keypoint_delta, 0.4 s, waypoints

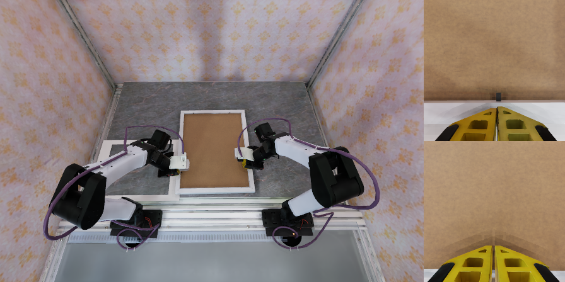R 151 818 340, -47 88 -2, -2 1 100, 0. L -151 812 304, 42 91 0, 1 0 -100, 0. Camera 852, 0 87 49, 100 0 0

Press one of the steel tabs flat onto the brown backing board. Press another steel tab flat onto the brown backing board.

R523475502513507503514507503 L500483500496503499496503499
